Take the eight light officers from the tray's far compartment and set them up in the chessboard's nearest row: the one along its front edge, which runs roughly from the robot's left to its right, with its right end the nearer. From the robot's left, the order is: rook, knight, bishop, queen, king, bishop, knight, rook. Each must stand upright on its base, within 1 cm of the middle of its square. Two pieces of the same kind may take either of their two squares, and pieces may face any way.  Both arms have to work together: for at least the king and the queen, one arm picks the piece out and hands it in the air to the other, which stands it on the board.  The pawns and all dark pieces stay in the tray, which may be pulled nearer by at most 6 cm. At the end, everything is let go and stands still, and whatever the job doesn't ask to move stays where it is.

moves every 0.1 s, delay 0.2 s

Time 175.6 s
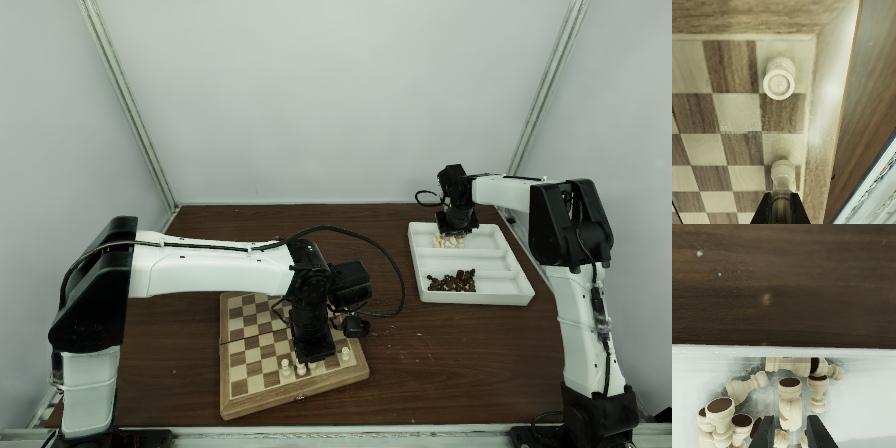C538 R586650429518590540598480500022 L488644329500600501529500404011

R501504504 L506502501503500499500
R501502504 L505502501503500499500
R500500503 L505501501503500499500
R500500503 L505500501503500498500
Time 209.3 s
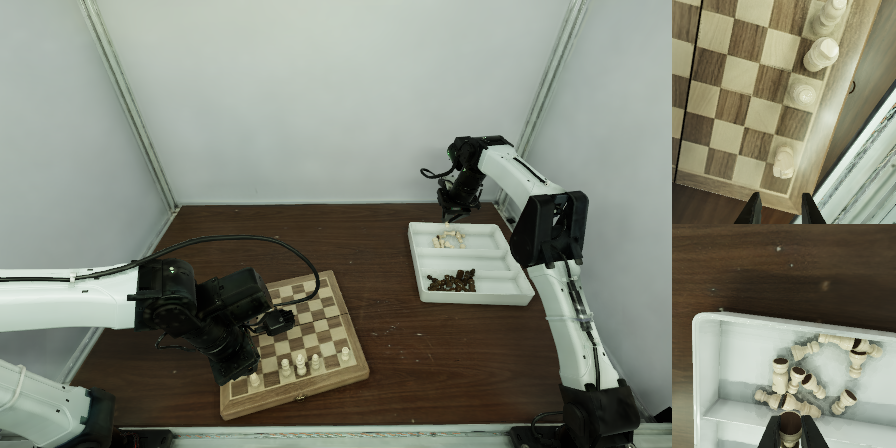C538 R578636428488597519599511508014 L461635321521597516553502415024

R499508500
R500507501
R500507500
R500507500
R500506500
R500504501
R500504500
R500502500
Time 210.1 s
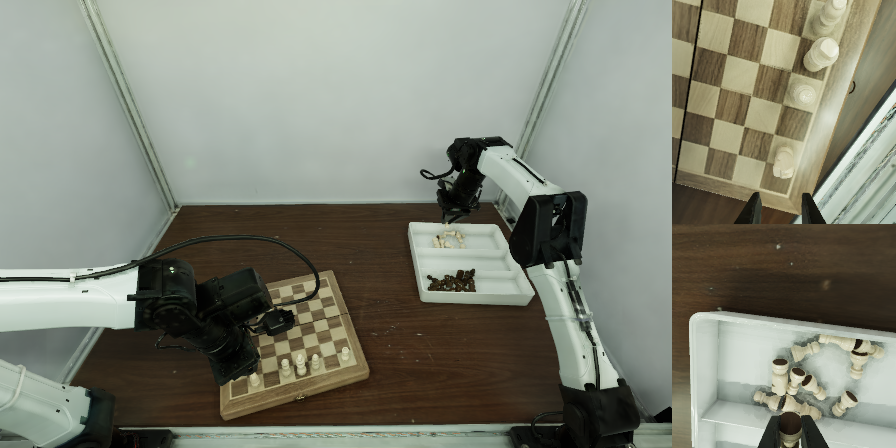C538 R578637428488598518599511508014 L461635321521597516553502415024

hold
R500497500
R500497500
R508498500500501499490
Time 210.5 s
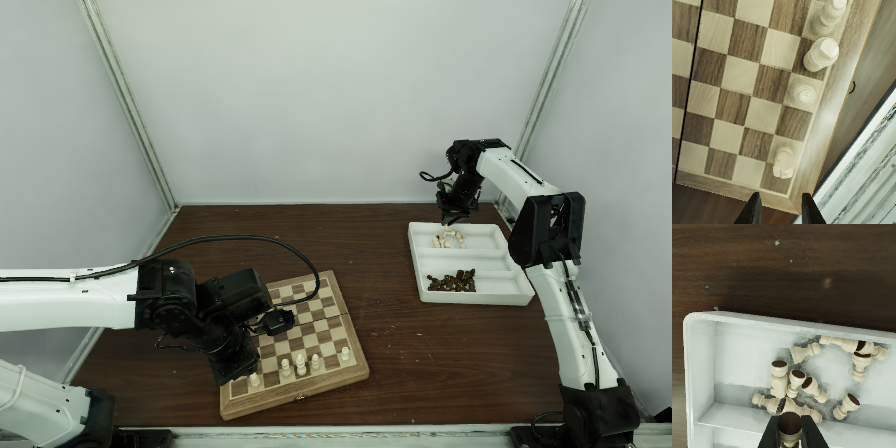C538 R578639428488598517599510508014 L461635321521597516553502415024

R517500499498501498490
R531501498497501497490
R544503497495501495490
R550506494493501494490
R551508493492501493490
R549511489490500493490
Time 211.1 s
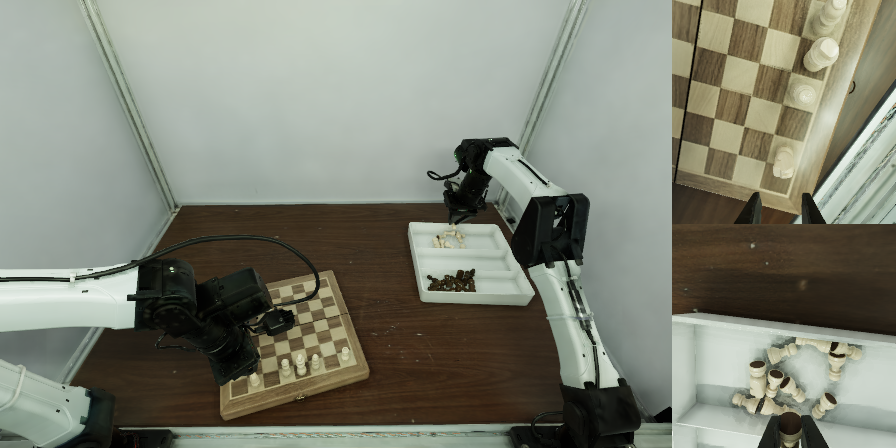C538 R585639429490598517599509506014 L461635321521597516553502415024

R541510486489499493490
R533512485490499494490
R525514487491499495490
R514517492494499497490
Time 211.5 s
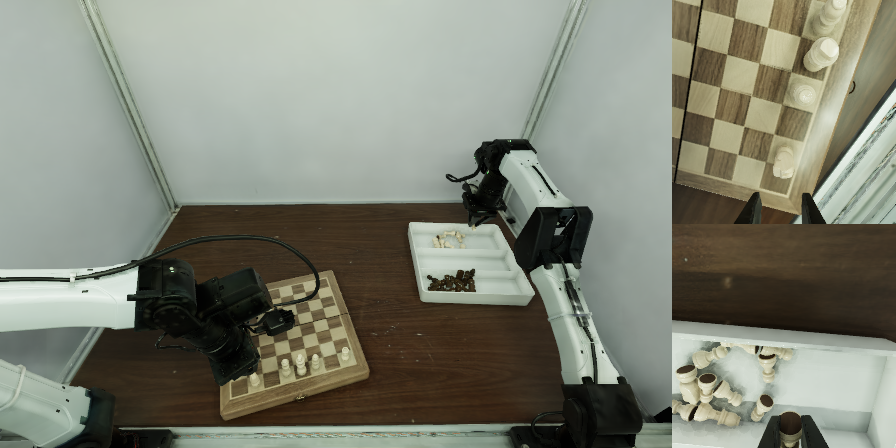C538 R599642429495599513600504504014 L461635321521597516553502415024

R508520494495499498490
R504515495497499498490
R504514496
R504514497
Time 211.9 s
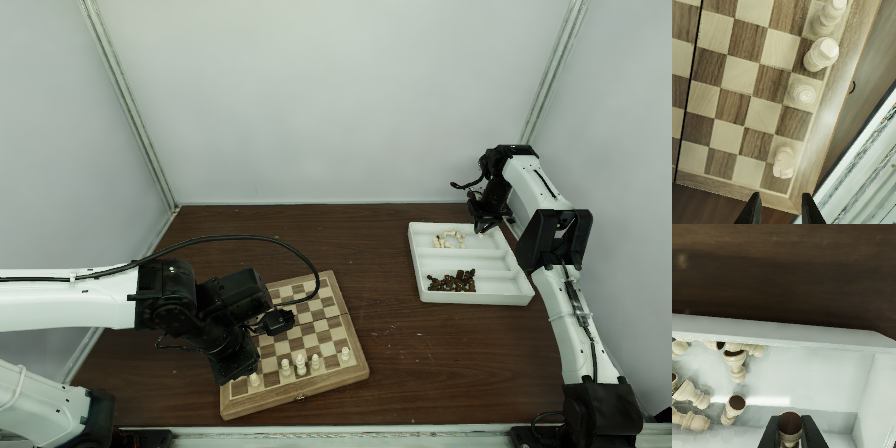C538 R603647427497600507600502505014 L461635321521597516553502415024

R504503501503500499490
R504484513510500499490
R503488510507501499490
R503489505505501499490
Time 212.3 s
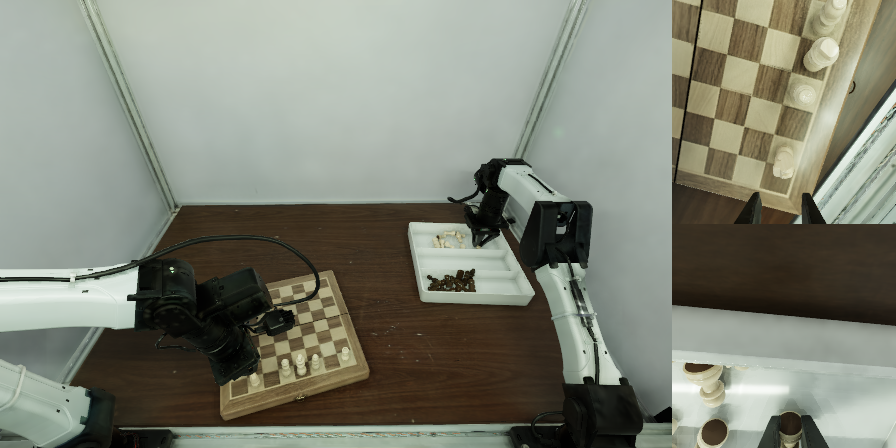C538 R603656424498600501600502505014 L461635321521597516553502415024

R503491505505501499490
R503494505505501499490
R503495505504501499490
R503495505504501499490
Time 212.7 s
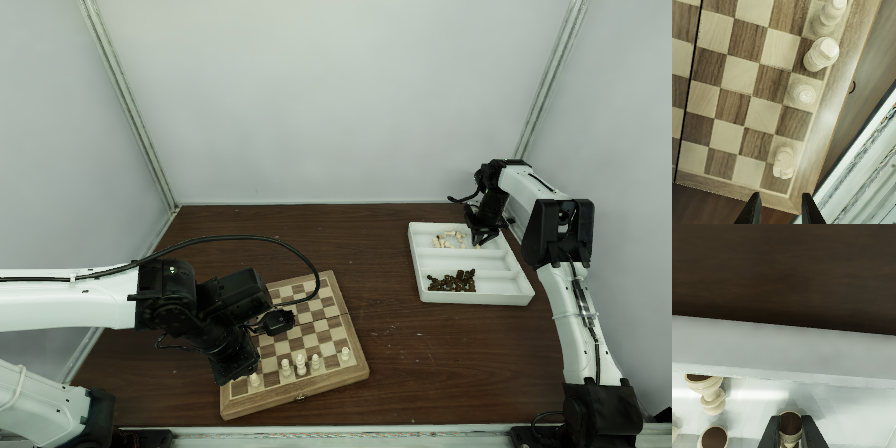C538 R603656425498600503600502505014 L461635321521597516553502415024

R503495505503501499490
R503495505503501499490
R503495505503501499490
R503495505503501499490
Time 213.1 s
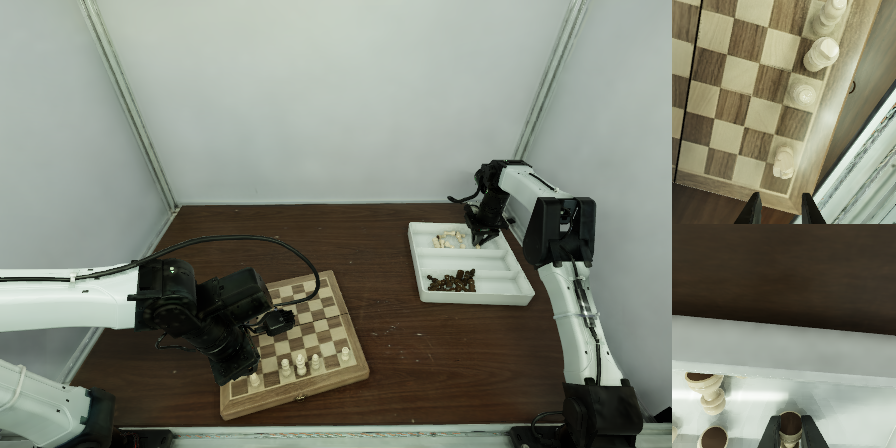C538 R603656425498600503600502505014 L461635321521597516553502415024

R503495505503501499490
R503495505503501499490
R503495504503501499490
R502496502
R502496496
R502496497
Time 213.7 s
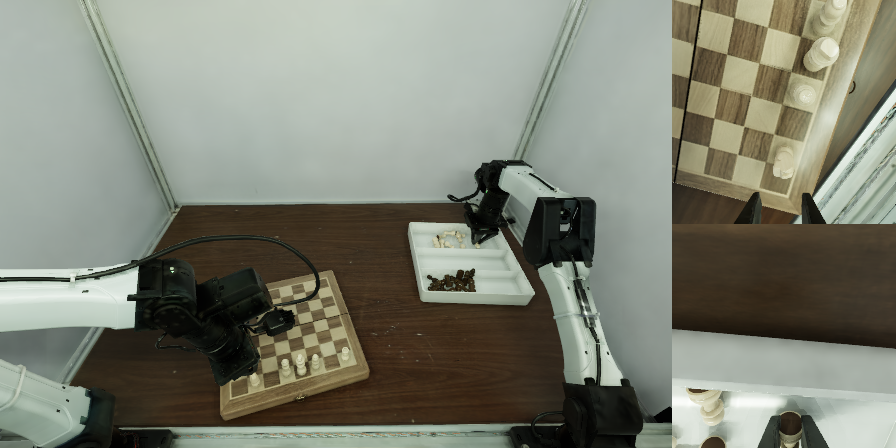C538 R604656427498600507600501505014 L461635321521597516553502415024

R501496497
R501496497
R501496497
R501496497
R501496497
R498496497
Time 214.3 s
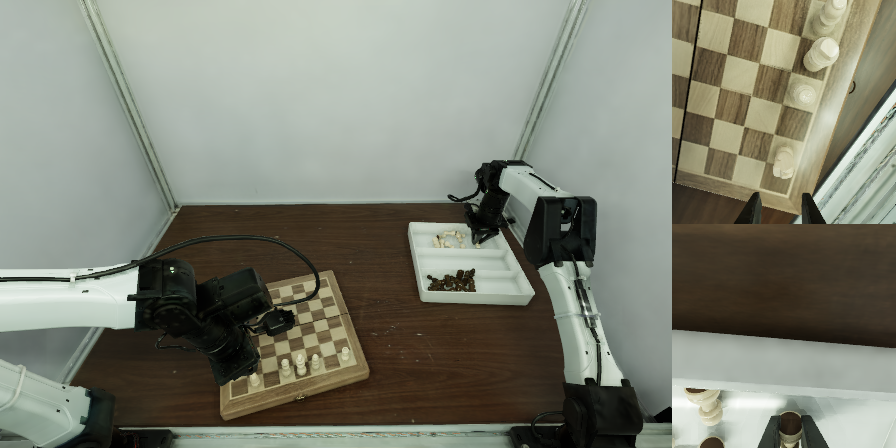C538 R604656427499600507600501505014 L461635321521597516553502415024

R497496498
R497496500
R497497501
R497498501
